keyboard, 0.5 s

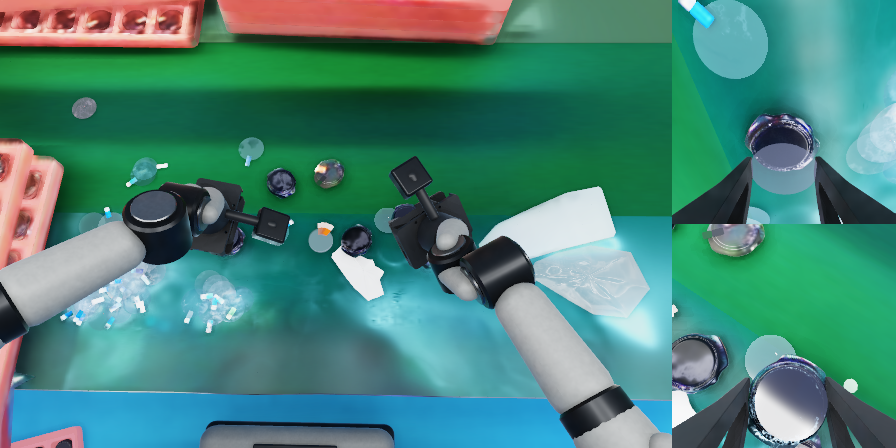R 93 744 264, -33 79 51, 84 0 55, 46. L -188 751 242, 0 100 0, -20 0 -98, 39. Camera 794, -2 95 32, 100 2 0

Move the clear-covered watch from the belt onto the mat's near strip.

R> a18 s24 q4 x5 L> x5
